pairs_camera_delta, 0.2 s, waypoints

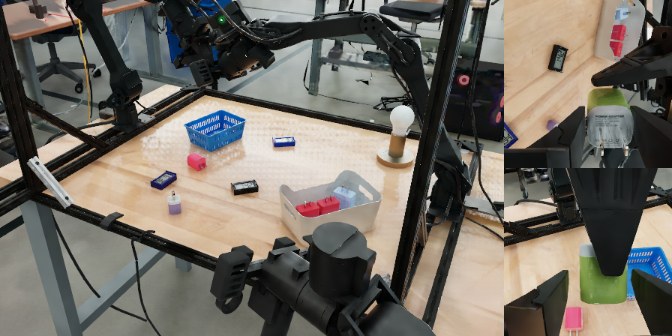R -96 -217 1162, -55 16 82, 75 -34 57, 44. L -106 -238 1168, 47 86 -18, 43 -40 -81, 29. Camera 647, 0 -86 -50

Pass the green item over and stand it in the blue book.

R: position x=+1 y=-1 z=-3 rotation rx=+0.1 ry=-0.2 rz=+0.1 | L: position x=-2 y=+2 z=+2 rotation rx=+0.2 ry=-0.2 rz=+0.5 grip=-14
